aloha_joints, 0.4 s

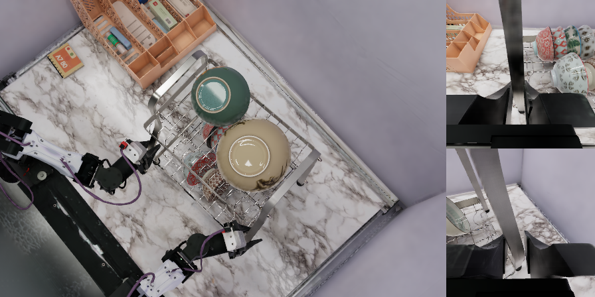R joints 3 81 20 57 30 -3, 369 -365 148, 89 -45 -8, -44 -89 9, 27. L joints -62 101 47 38 -67 -15, 322 25 147, 99 9 -11, 9 -100 0, 20. Camera 222 -401 1592, 16 19 -97, 75 -66 0
[-1.084, 1.764, 0.822, 0.661, -1.162, -0.263, 0.23, 0.048, 1.407, 0.342, 0.995, 0.515, -0.052, 0.32]

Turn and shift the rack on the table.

[-1.055, 1.747, 0.788, 0.685, -1.157, -0.237, 0.10, 0.057, 1.395, 0.325, 0.989, 0.444, -0.015, 0.19]
